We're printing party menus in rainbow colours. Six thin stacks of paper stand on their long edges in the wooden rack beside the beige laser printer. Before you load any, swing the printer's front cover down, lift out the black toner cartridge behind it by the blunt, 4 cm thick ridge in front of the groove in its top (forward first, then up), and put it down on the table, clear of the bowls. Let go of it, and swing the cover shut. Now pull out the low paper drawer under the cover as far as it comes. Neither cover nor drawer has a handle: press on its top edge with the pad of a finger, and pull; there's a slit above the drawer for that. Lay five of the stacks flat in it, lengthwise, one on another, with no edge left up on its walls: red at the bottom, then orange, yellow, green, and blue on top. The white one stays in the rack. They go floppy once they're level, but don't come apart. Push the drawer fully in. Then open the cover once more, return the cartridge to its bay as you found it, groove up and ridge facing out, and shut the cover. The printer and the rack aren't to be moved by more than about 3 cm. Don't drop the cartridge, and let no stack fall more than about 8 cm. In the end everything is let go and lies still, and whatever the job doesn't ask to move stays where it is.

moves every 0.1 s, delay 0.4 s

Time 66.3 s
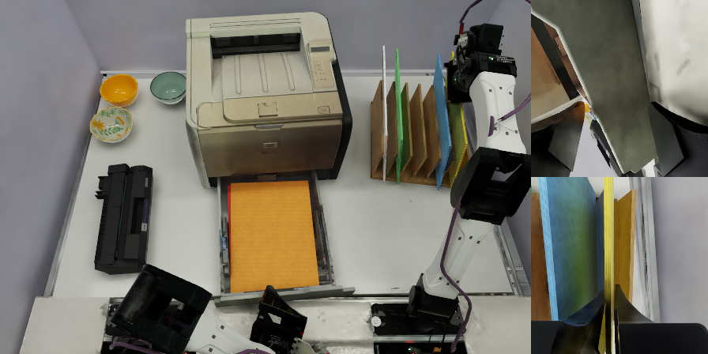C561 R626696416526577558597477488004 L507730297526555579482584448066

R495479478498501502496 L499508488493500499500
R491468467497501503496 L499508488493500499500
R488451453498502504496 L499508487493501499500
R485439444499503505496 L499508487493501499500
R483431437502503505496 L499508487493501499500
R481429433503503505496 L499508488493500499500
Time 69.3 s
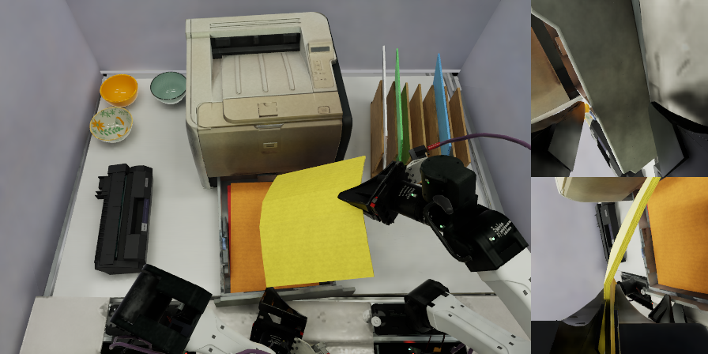C561 R539672335433543561543589485004 L507730297526555579482584448066

R488498511507496505496 L499508488493501499500
R492492509506497504496 L499508488493500499500
R493489507505498504496 L499508488493500499500
R493490507504498503496 L499508488493501499500
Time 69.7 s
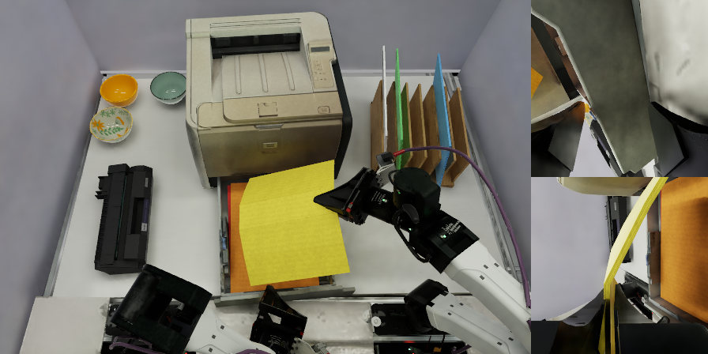C561 R529686340424532556535593495004 L507730297526555579482584448066

R494492507503498503496 L499508487493501499500
R494493506503498503496 L499508487493501499500
R495493506503499503496 L499508487493500499500
R496492504503499502496 L499508488493500499500
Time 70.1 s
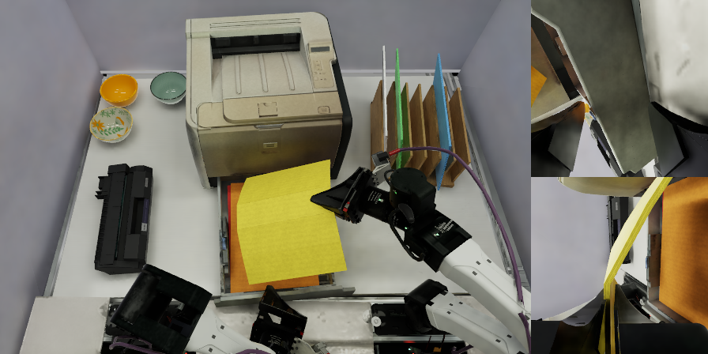C561 R529685341423529556534594498004 L507730297526555579482584448066

R498494502 L499508488493500499500
R499497501 L499508487493501499500
R500498501 L499508487493501499500
R500498501 L499508487493501499500
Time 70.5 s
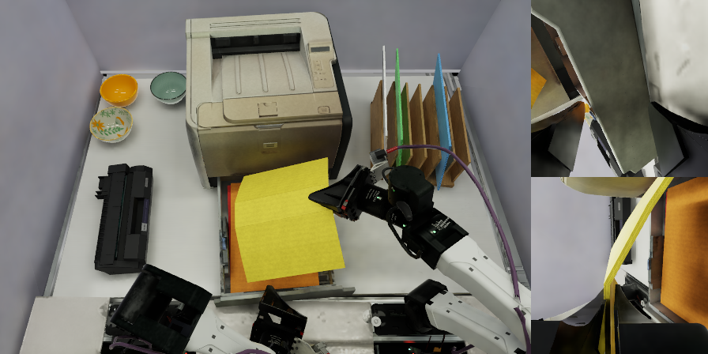C561 R528685342422527556533594500004 L507730297526555579482584448066

L499508488493500499500
L499508488493500499500
L499508488493501499500
R500498500 L499508487493501499500
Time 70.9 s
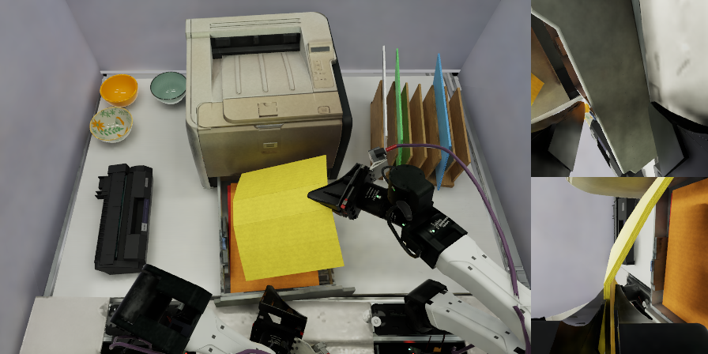C561 R527684342421526555532595501004 L507730297526555579482584448066

R500498500 L499508488493501499500
R500498500 L499508488493501499500
L499508488493500499500
L499508488493500499500
L499508487493501499500
R501502500 L499508487493501499500
R501502500 L499508488493501499500
R501502500 L499508488493501499500
L499508487494501499500
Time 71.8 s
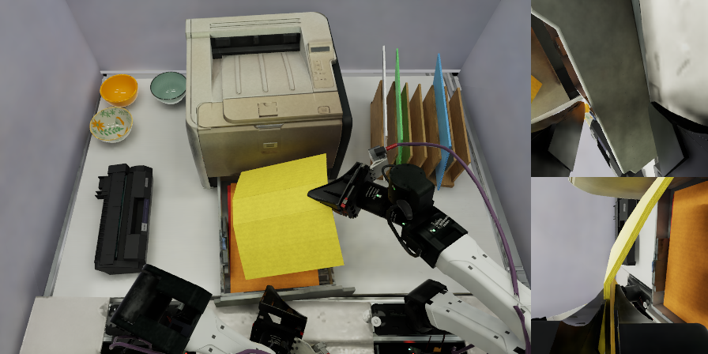C561 R527683342421525556531595502004 L507730297526555579482584448066

L499508487493500499500
L499508488493500499500
L499508488493501499500
L499508487493501499500
R499501502502499501496 L499508488493500499500
R497502503504498502496 L499508487493500499500
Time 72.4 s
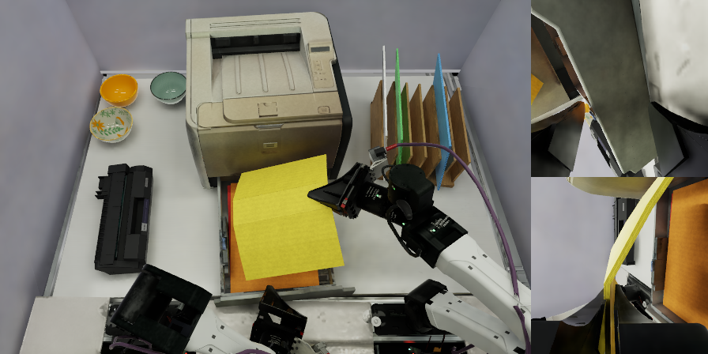C561 R527684342421526555532595501004 L507730297526555579482584448066

R496514507505497502496 L499508488493501499500
R494527511506497502496 L499508488493501499500
R495546510505497502496 L499508487493501499500
R495555507504497502496 L499508488493500499500
R496554503505498503496 L499508488493501499500
R495547503507498505496 L499508488493501499500
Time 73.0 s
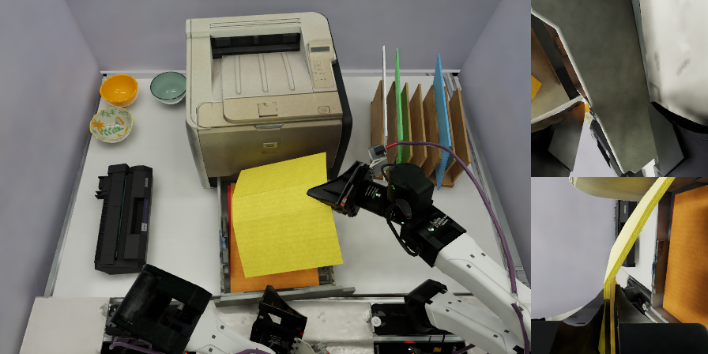C561 R527684344421524556531595504004 L507730297526555579482584448066

R495541501506498505496 L499508487493500499500
R494537501506499505496 L499508487493501499500
R493529497504499503496 L499508488493501499500
R492525495502500502496 L499508488493501499500
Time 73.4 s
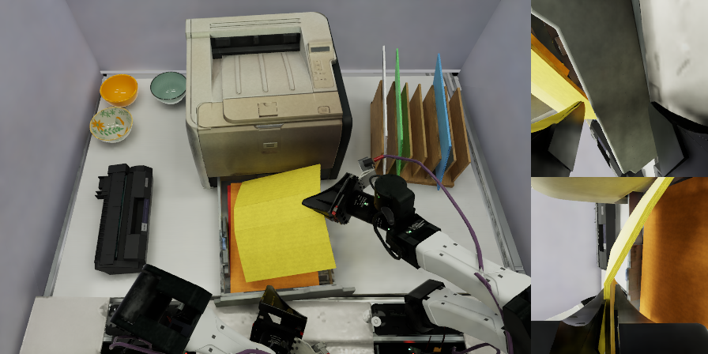C561 R526704347421528555534594501004 L507730297526555579482584448066

R492517493500500501496 L499508488493500499500
R492514491499500500496 L499508488493500499500
R497511491 L499508488493500499500
R500509492 L499508488493500499500
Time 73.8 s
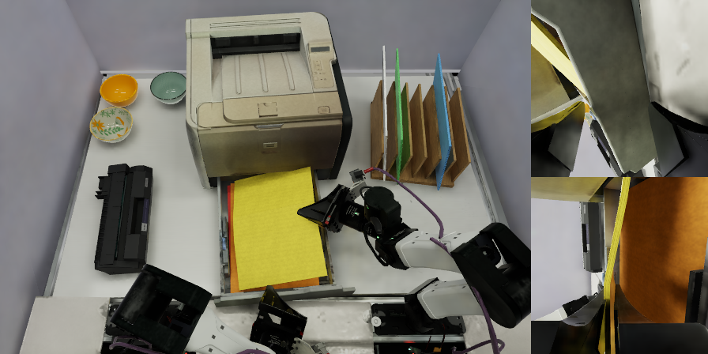C561 R524717348421527554534594502004 L507730297526555579482584448066

R503509493 L499508488493500499500
R503509494497501499496 L499508488493500499500
R503510493497500499496 L499508488493500499500
R503510493497500499496 L499508488493500499500
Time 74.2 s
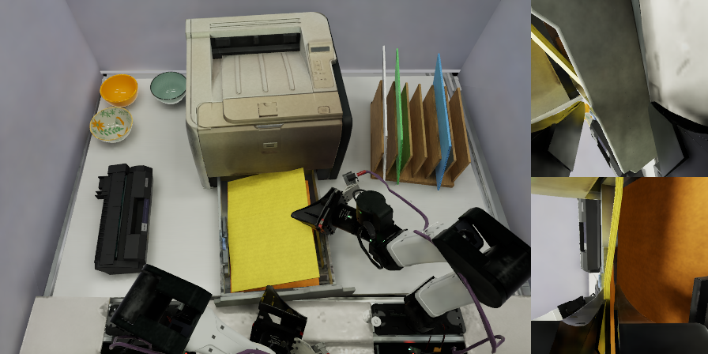C561 R521719347420526554533594504004 L507730297526555579482584448066

R503509494 L499508488493500499500
R502506495 L499508488493500499500
R501504497 L499508488493500499500
R500503497 L499508488493500499500
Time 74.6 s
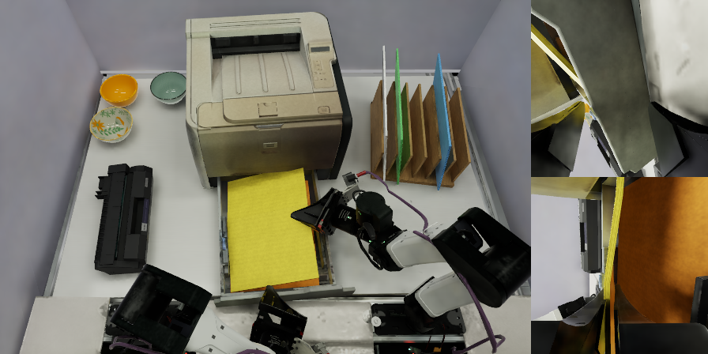C561 R521720347420526555533594503004 L507730297526555579482584448066

R500503497 L499508488493500499500
R500503498 L499508488493500499500
R500503498 L499508488493500499500
R500502498 L499508488493500499500
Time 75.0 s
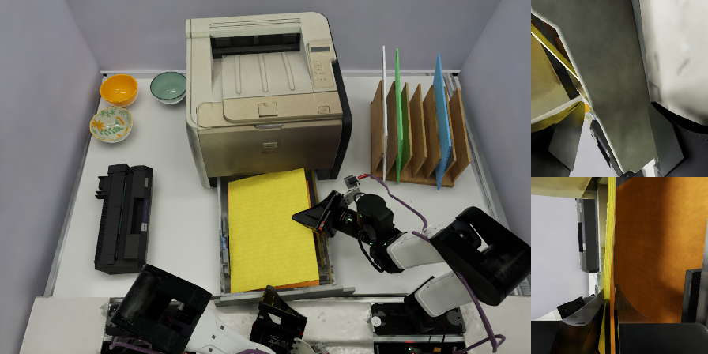C561 R522721346421527555533594501004 L507730297526555579482584448066

R500502498 L499508488493500499500
R500502498 L499508488493500499500
R500502498 L499508488493500499500
R500502498 L499508488493500499500
R500502498 L499508488493500499500
R500501498 L499508488493500499500
L499508488493500499500
L499508488493500499500
L499508488493500499500
L499508488493500499500
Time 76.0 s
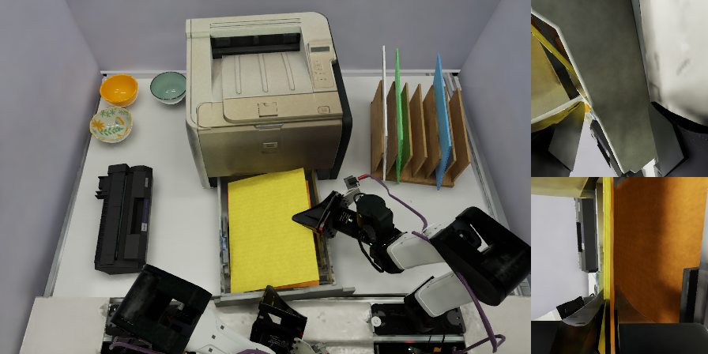C561 R522722346421528554533594501004 L507730297526555579482584448066

L499508488493500499500
R500500500500500500523 L499508488493500499500
R500500500500500500523 L499508488493500499500
R500500500501500500520 L499508488493500499500
R500497502 L499508488493500499500
R500496503 L499508488493500499500
R500496503 L499508488493500499500
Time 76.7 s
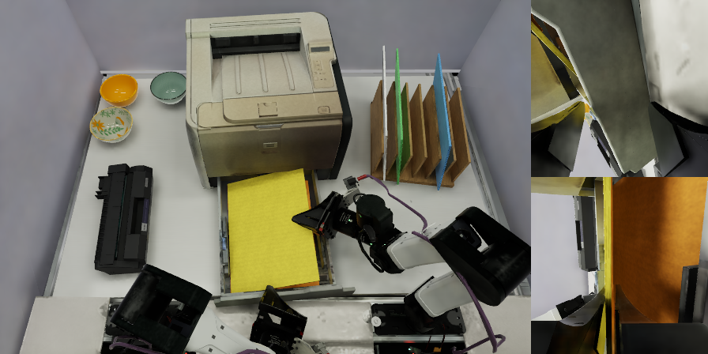C561 R522722345420529553534594500015 L507730297526555579482584448066

R500496503 L499508488493500499500
R502504502500501496500 L499508488493500499500
R505511500498501491500 L499508488493500499500
R509516499497502483500 L499508488493500499500
R512519499497502477500 L499508488493501499500
R515516501498502470500 L499508488493500499500
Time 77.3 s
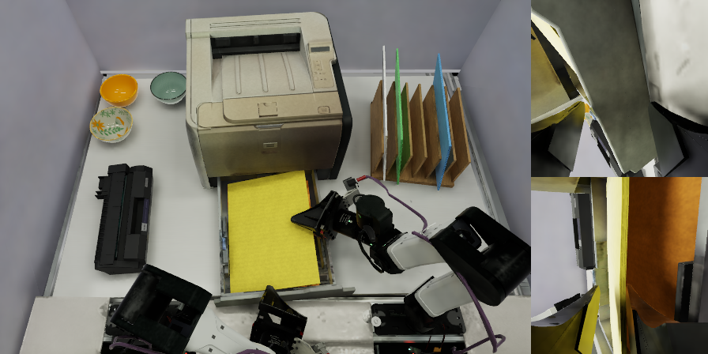C561 R522723345420530553535594500026 L507730297526555579482584448066

R518515502499502464500 L499508488493500499500
R520509503501501461500 L499508488493500499500
R522504503502501459500 L499508488493500499500
R524502503501501466500 L499508488493500499500
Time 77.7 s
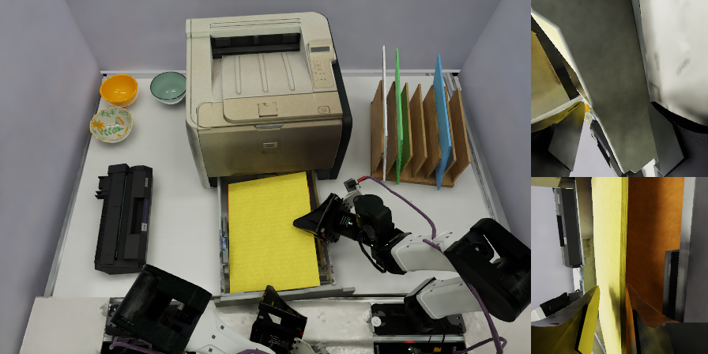C561 R524725343425541552548588501026 L507730297526555579482584448066

R526501502500501474500 L499508488493500499500
R536503499498501476500 L499508488493500499500
R543502497497501476500 L499508488493500499500
R548482499498501473500 L499508488493500499500
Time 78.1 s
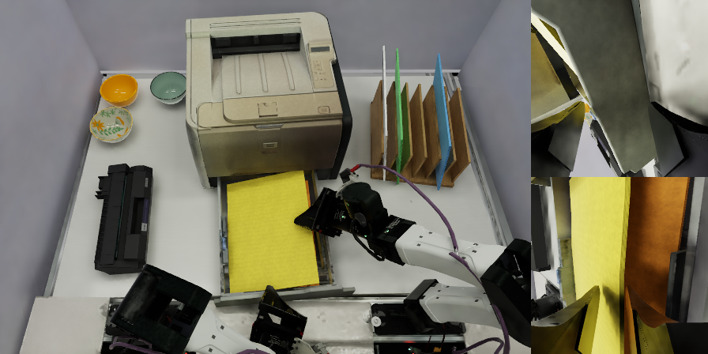C561 R525722344437556553569572506026 L507730297526555579482584448066

R552465501499501470500 L499508488493500499500
R554451515500503469500 L499508488493500499500
R557448527499505469500 L499508488493500499500
R562450535498508469500 L499508488493500499500
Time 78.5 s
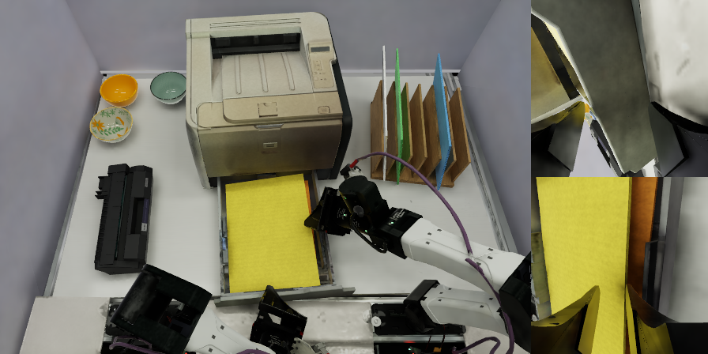C561 R532722343448567552582557508026 L507730297526555579482584448066

R563454537496508468500 L499508488493500499500
R562456536495507468500 L499508488493500499500
R561455538496507469500 L499508488493500499500
R562461546496508470500 L499508488493500499500
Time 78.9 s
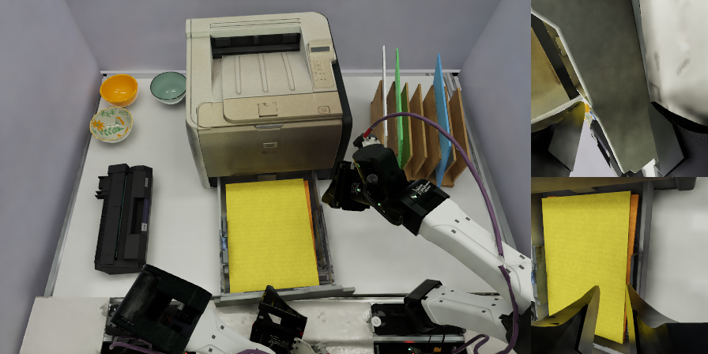C561 R542701352462571559591541510026 L507730297526555579482584448066

R562468552496508471500 L499508488493500499500
R562483560495509472500 L499508488493500499500
R560495565495509473500 L499508488493500499500
R558508565494509475500 L499508488493500499500
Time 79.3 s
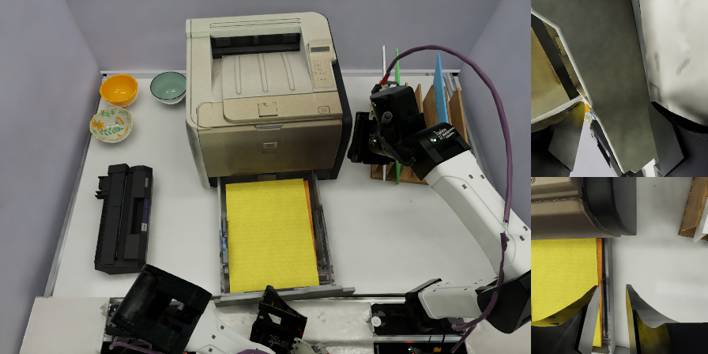C561 R554681369482574565598520505026 L507730297526555579482584448066

R556513564494509476500 L499508488493500499500
R550516554495508480500 L499508488493500499500
R544517545495508483500 L499508488493500499500
R534515527495507487500 L499508488493500499500
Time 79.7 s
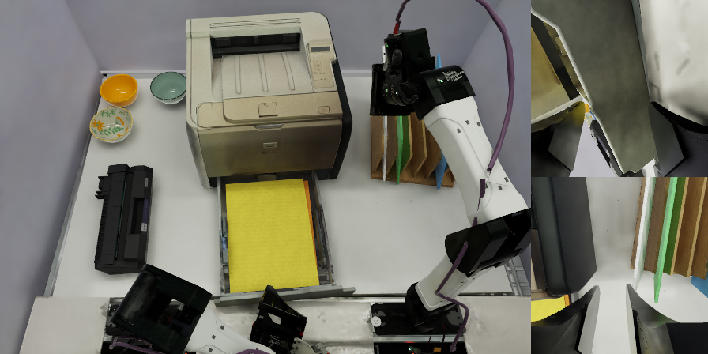C561 R568672392502573568600499498026 L507730297526555579482584448066

R527512516496506490500 L499508488493500499500
R521509503495505493500 L499508488493500499500
R518506497496505495500 L499508488493500499500
R516504496496505496500 L499508488493500499500
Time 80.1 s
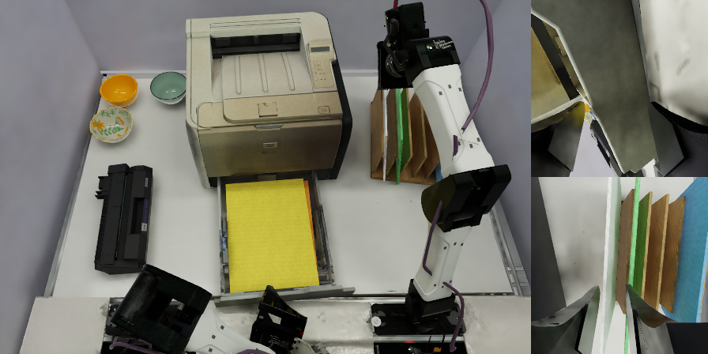C561 R578676412516572567599484493026 L507730297526555579482584448066

R516505496496505496500 L499508488493500499500
R515505496496505496500 L499508488493500499500
R515506496496505496500 L499508488493500499500
R514506496496505496500 L499508488493500499500
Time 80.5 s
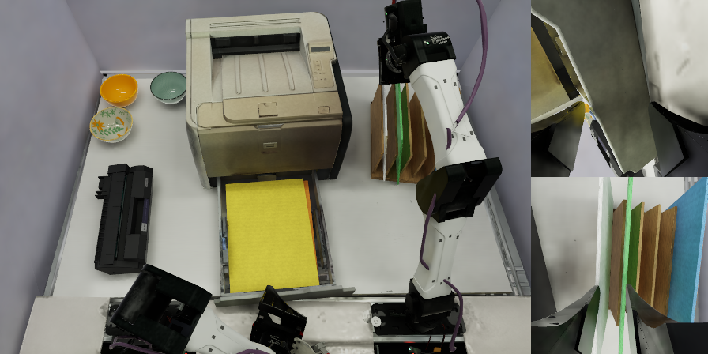C561 R580677416519572567598481492026 L507730297526555579482584448066

R509506496496503497500 L499508488493500499500
R504503497498502499500 L499508488493500499500
R500500498 L499508488493500499500
L499508488493500499500
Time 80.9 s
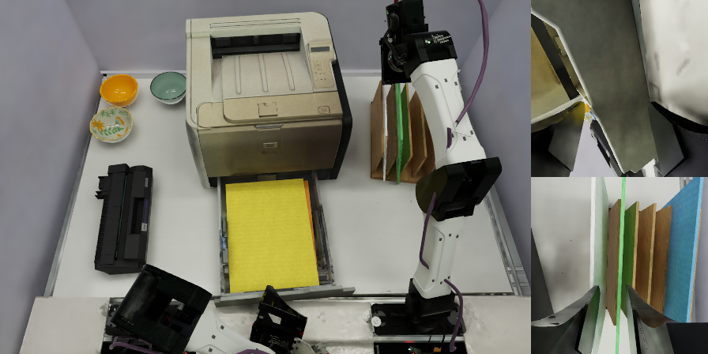C561 R583678415523572565597478490026 L507730297526555579482584448066

L499508488493501499500
L499508488493500499500
L499508488493500499500
L499508488493500499500
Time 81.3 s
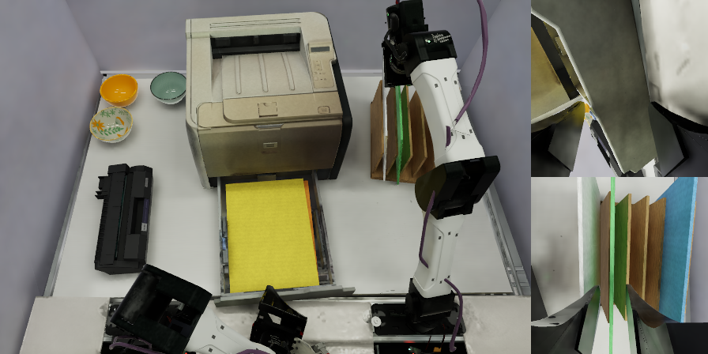C561 R585679415525573563596476489026 L507730297526555579482584448066

L499508488493500499500
L499508488493500499500
L499508488493500499500
R499501506503500501500 L499508488493500499500
R500504511505500501500 L499508488493500499500
R503516517505500501500 L499508488493500499500
R506523520506500501500 L499508488493500499500
R509523517505500501500 L499508488493500499500
R510520513505499501500 L499508488493500499500
R507512508505498501493 L499508488493500499500
R502512503502497501493 L499508488493500499500
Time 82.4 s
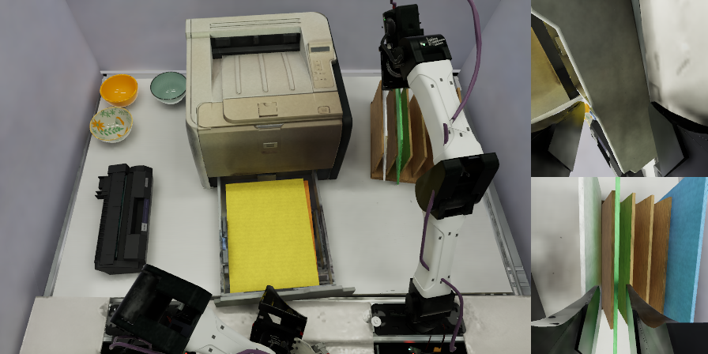C561 R585685417526574562596476489026 L507730297526555579482584448066

R498506502502497501488 L499508488493500499500
R497500503502497501493 L499508488493500499500
R496498502502497501495 L499508488493501499500
R496495502503497501500 L499508488493500499500
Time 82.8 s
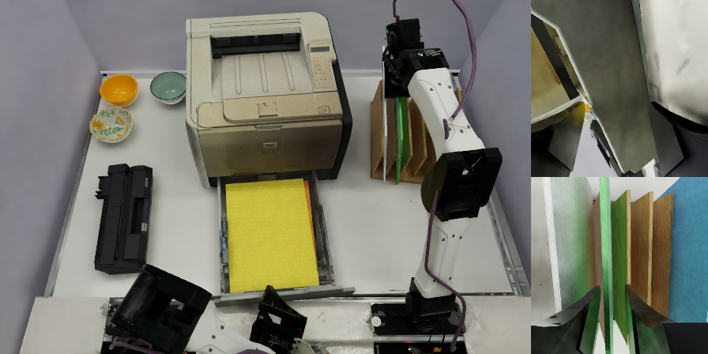C561 R590695418528574561596476486020 L507730297526555579482584448066

R496495502502497500500 L499508488493500499500
R496495501502497500500 L499508488493500499500
R497493501502497500486 L499508488493500499500
R498493501502498500486 L499508488493500499500
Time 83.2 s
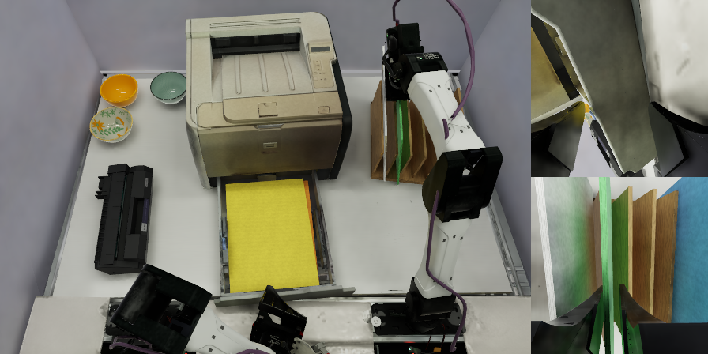C561 R590696419528574561596476486013 L507730297526555579482584448066

R499495500501499500492 L499508488493500499500
R499495501 L499508488493500499500
R499496501 L499508488493500499500
R499496501 L499508488493500499500
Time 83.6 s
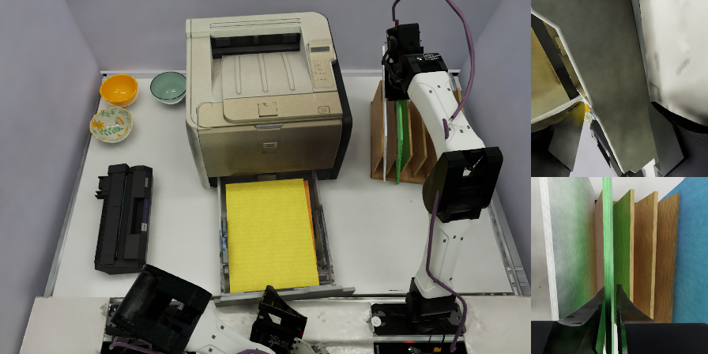C561 R590696419527574562596476487006 L507730297526555579482584448066

R499492496 L499508488493500499500
R498489491500500501496 L499508488493500499500
R497476481 L499508488493500499500
R495464471499500502496 L499508488493500499500
R493448459501501503496 L499508488493500499500
R490436452502502505496 L499508488493500499500
R487428445505503507496 L499508488493500499500
R486425441507503509496 L499508488493500499500
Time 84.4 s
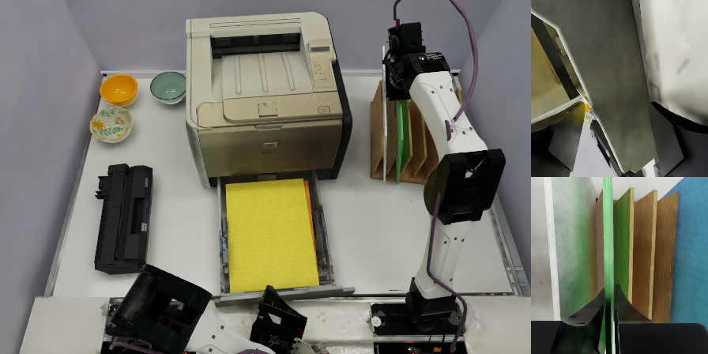C561 R589693417526574562596477488004 L507730297526555579482584448066

R486433433507502510496 L499508488493500499500
R487441429506501510496 L499508488493500499500
R489449426505500511496 L499508488493500499500
R491454426505499512496 L499508488493500499500
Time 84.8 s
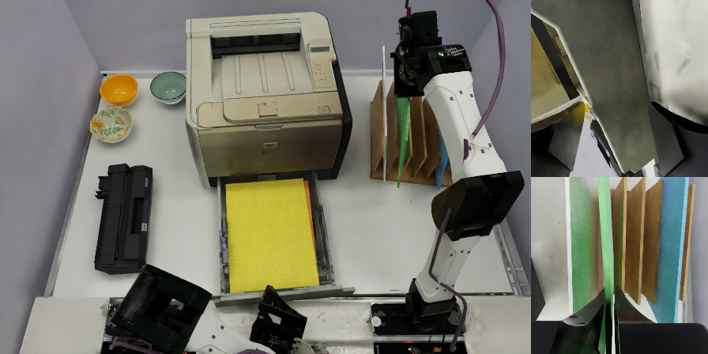C561 R586675404522573565597481489004 L507730297526555579482584448066

R490460425505500517496 L499508488493500499500
R488465423504500521496 L499508488493500499500
R477479423501502530496 L499508488493500499500
R467491425498503537496 L499508488493500499500
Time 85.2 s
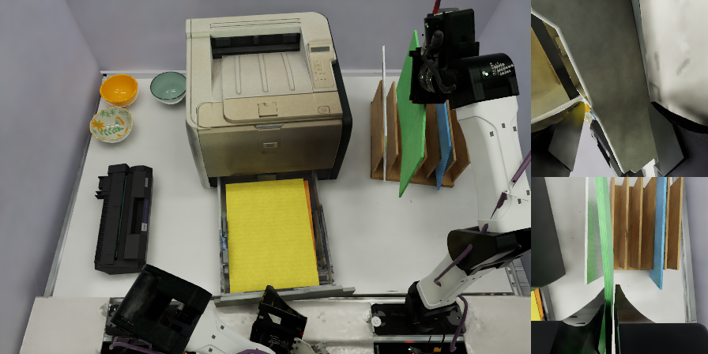C561 R582654382514567573599491490004 L507730297526555579482584448066

R454507436494502544496 L499508488493500499500
R444519447490502549496 L499508488493500499500
R435524469488500552496 L499508488493500499500
R427519488489500555496 L499508488493500499500
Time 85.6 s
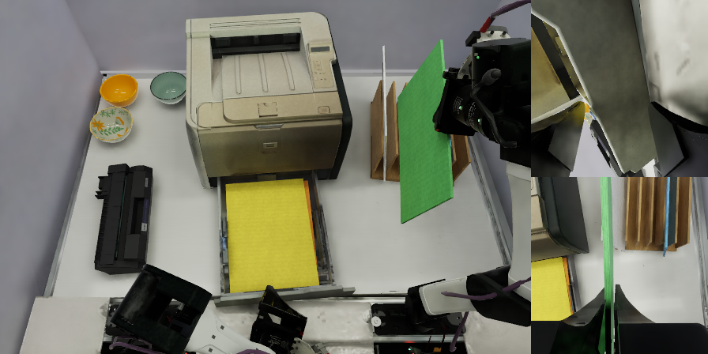C561 R580640356500561579599511492004 L507730297526555579482584448066

R421511508493500557496 L499508488493500499500
R415504520496498558496 L499508488493501499500
R412505526499495556496 L499508488493500499500
R413504528503493554496 L499508488493500499500
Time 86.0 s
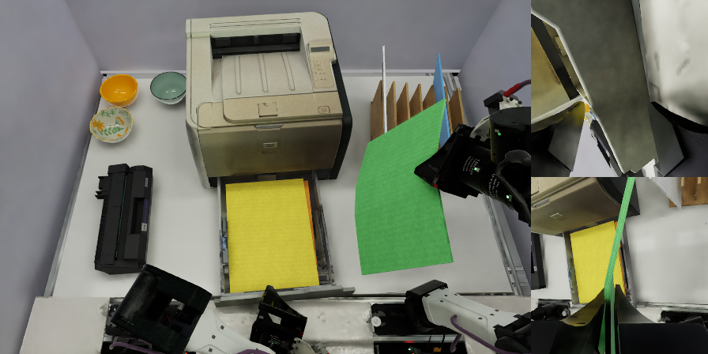C561 R568647333472560575587549493004 L507730297526555579482584448066

R424511529507490545496 L499508488493500499500
R435515529511488537496 L499508488493500499500
R454516529512490527496 L499508488493500499500
R466517525513490519496 L499508488493500499500
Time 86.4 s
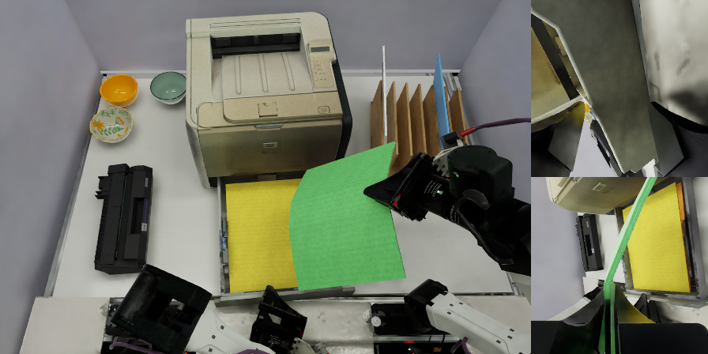C561 R548661332445549568559580490004 L507730297526555579482584448066

R478510521509494514496 L499508488493500499500
R486508519506497509496 L499508488493501499500
R490498514504498507496 L499508488493500499500
R492491510504498506496 L499508488493500499500
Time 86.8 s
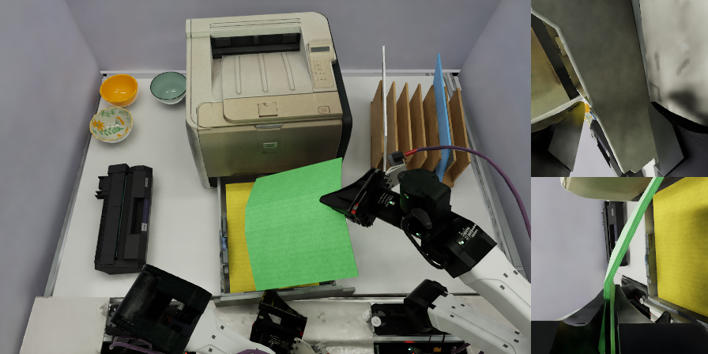C561 R532679337429534562540592495004 L507730297526555579482584448066

R493487508503499506496 L499508488493500499500
R493490508502499505496 L499508488493500499500
R494492507501499505496 L499508488493500499500
R494493507501499505496 L499508488493500499500
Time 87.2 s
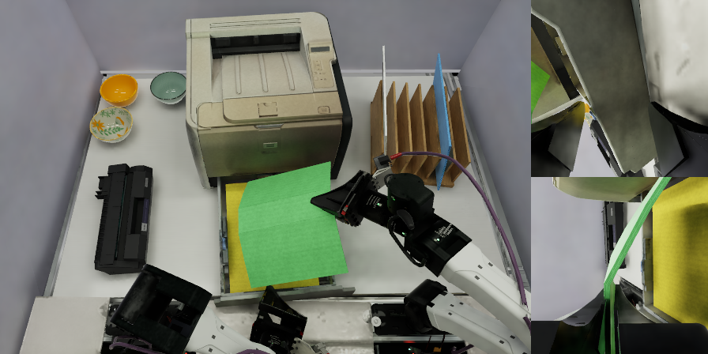C561 R529686340426530560537593498004 L507730297526555579482584448066

R495493507501500504496 L499508488493501499500
R496493505501500503496 L499508488493500499500
R498494502 L499508488493500499500
R499495501 L499508488493500499500
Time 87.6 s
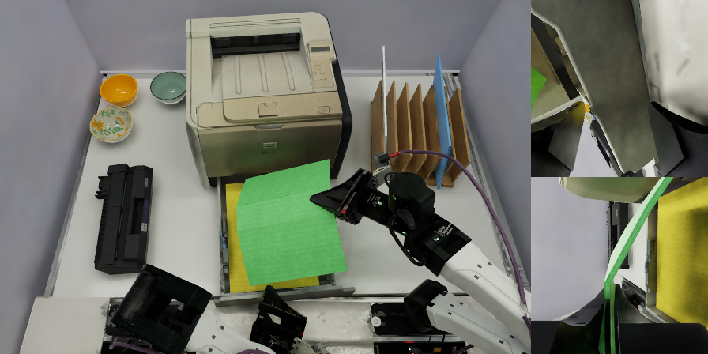C561 R529685341425528560535594500004 L507730297526555579482584448066

R500497500 L499508488493500499500
L499508488493500499500
L499508488493500499500
L499508488493500499500
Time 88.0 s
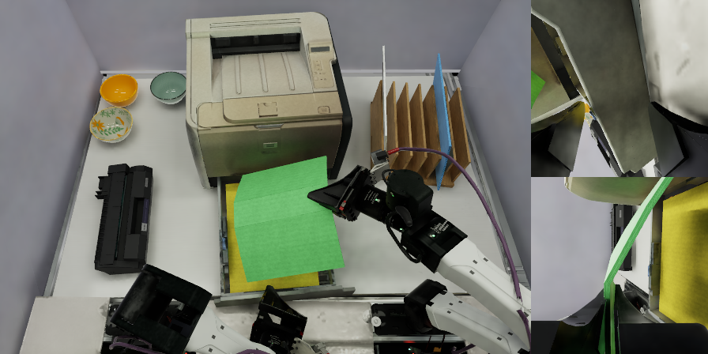C561 R527684342424525560533594502004 L507730297526555579482584448066

L499508488493500499500
R499500502502499502496 L499508488493500499500
R497500503504497503496 L499508488493500499500
R496512508505496504496 L499508488493500499500
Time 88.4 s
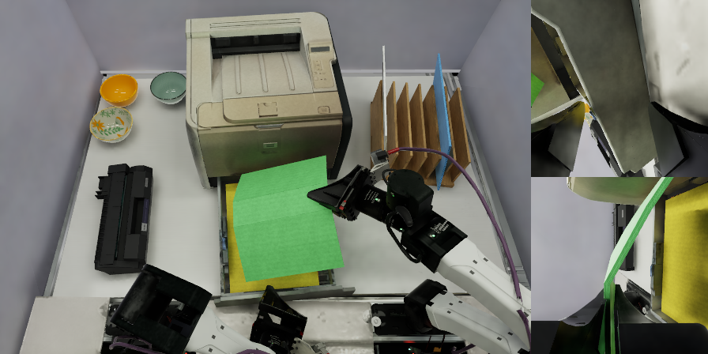C561 R527684342424525560532595501004 L507730297526555579482584448066

R495527512505495503496 L499508488493500499500
R496544512504496502496 L499508488493500499500
R497549511505497502496 L499508488493500499500
R496548506506498502496 L499508488493500499500
R495542504508499503496 L499508488493501499500
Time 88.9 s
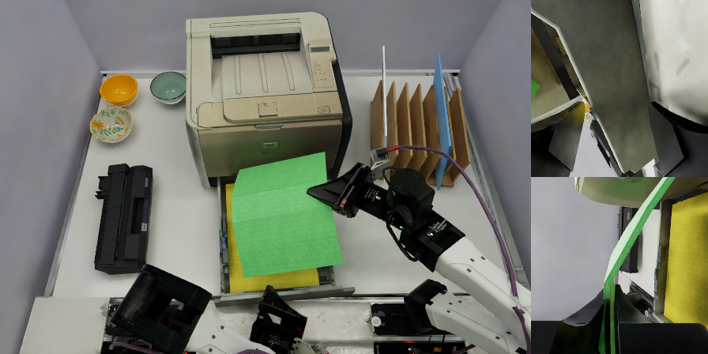C561 R527684344422520560529596505004 L507730297526555579482584448066

R493537503508499503496 L499508488493500499500
R492535502507500502496 L499508488493500499500
R491528500505500501496 L499508488493500499500
R490524497503500499496 L499508488493500499500
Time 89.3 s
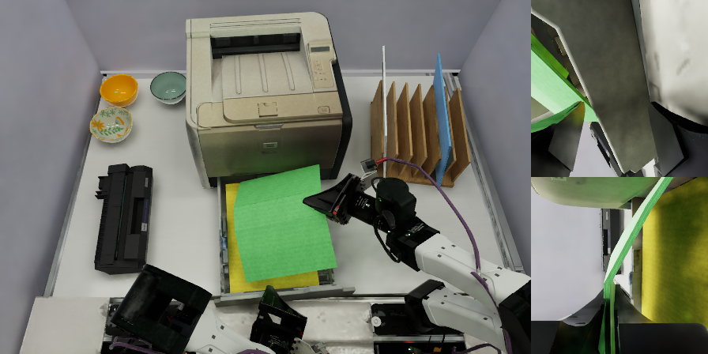C561 R527706348422524558530595500004 L507730297526555579482584448066

R489516494502500499496 L499508488493500499500
R489514492500500498496 L499508488493500499500
R494512493499500497496 L499508488493500499500
R498510494498500497496 L499508488493500499500
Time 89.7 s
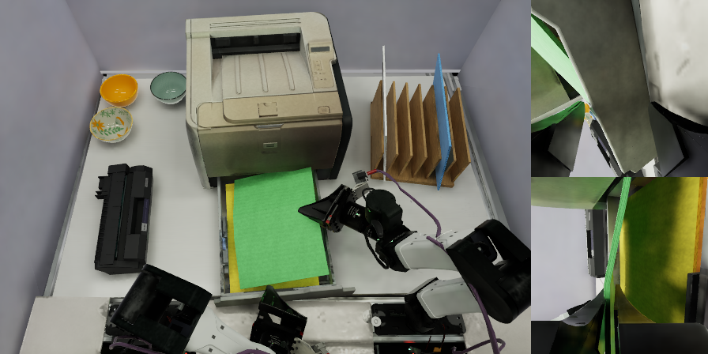C561 R525717349422524558530595501004 L507730297526555579482584448066

R501510496498501497496 L499508488493500499500
R502510497498501497496 L499508488493500499500
R502510497498501497496 L499508488493500499500
R502510497499501497496 L499508488493500499500
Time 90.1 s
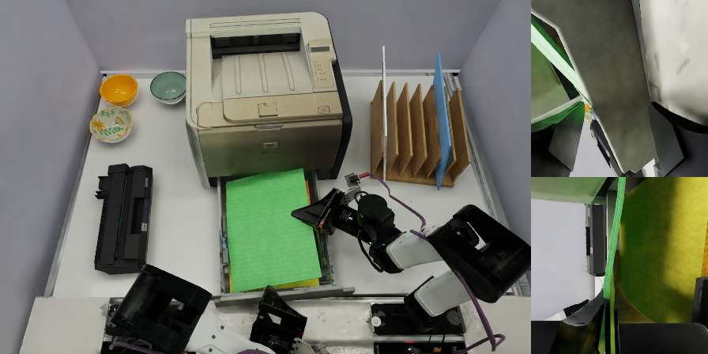C561 R521719347421523557529596503004 L507730297526555579482584448066

R502510497499501497496 L499508488493500499500
R502509497499501497496 L499508488493501499500
R502507497499500497496 L499508488493500499500
R501504498 L499508488493500499500
R501503498 L499508488493500499500
R501503498 L499508488493500499500
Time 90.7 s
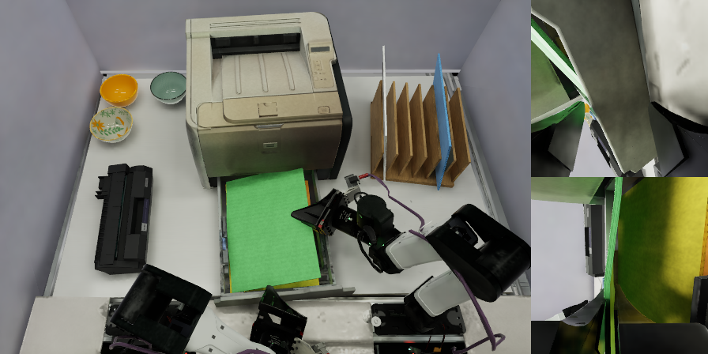C561 R521720347422524557530595502004 L507730297526555579482584448066

R501503498 L499508488493500499500
R501503498 L499508488493500499500
R501502498 L499508488493501499500
R501502499 L499508488493500499500
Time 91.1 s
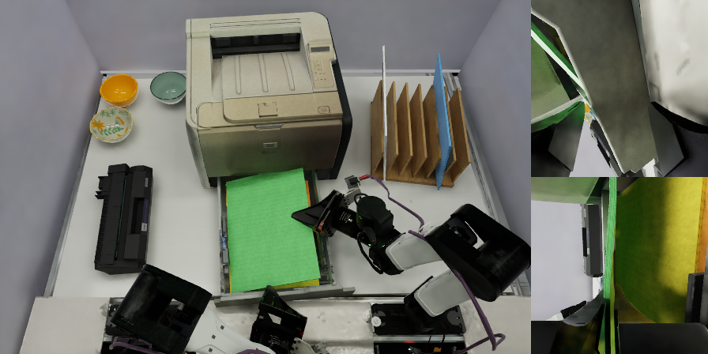C561 R521720347422524557531595501004 L507730297526555579482584448066

R500501499 L499508488493500499500
L499508488493500499500
L499508488493500499500
L499508488493500499500
